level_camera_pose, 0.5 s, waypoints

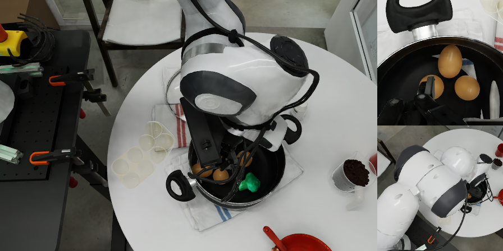R 36 619 256, -30 96 -1, -27 -7 96, 74. Camera 765, -2 89 46, 100 2 0
R509655314470596499473493596074

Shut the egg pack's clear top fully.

R495654323454589501532516593074
